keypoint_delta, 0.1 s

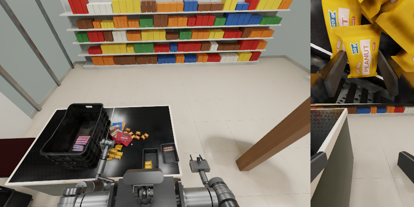R 361 1206 488, -2 37 93, 100 1 2, 80. L -532 1291 548, -25 97 6, 48 18 -86, 35. Camera 1312, -1 71 70, 100 1 0

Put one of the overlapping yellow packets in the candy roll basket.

R500500500505500500496500500 L501474500498500506502501499
